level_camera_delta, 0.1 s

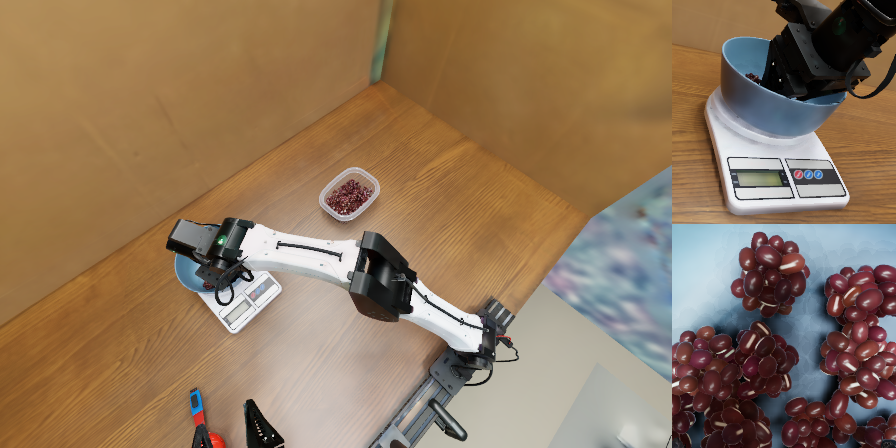R -255 686 248, -37 91 19, 45 0 89, 52. L -166 584 -46, -37 9 92, 86 -35 38, 89. Camera 766, 1 88 47, 100 -1 0

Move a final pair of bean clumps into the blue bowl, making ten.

R511438501505502509499 L500500500500500500500
